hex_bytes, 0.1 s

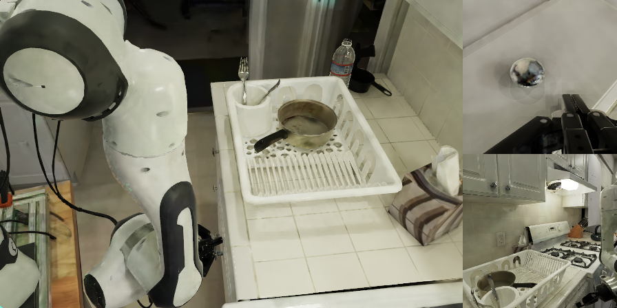R -37 788 527, 59 49 64, -18 -69 70, 1. Camera 706, 0 68 73, 100 0 0

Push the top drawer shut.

7CA7F882F800800800FD1
